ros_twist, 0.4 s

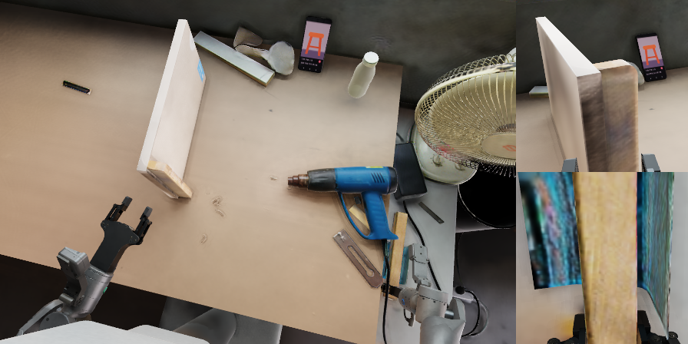R 251 -519 23, 12 0 -99, -4 -100 0, 32. L 282 147 392, 97 -23 0, -23 -97 0, 44. Camera 205 -160 1057, 30 10 -95, 21 -98 -4

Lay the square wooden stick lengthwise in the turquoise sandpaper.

right_twist: {linear: {x: 0.001, y: 0.000, z: 0.001}, angular: {x: 0.00, y: 0.00, z: 0.00}}
right_gripper: {position: 0.044}
left_twist: {linear: {x: 0.000, y: 0.000, z: 0.000}, angular: {x: 0.00, y: 0.00, z: 0.00}}
left_gripper: {position: 0.045}
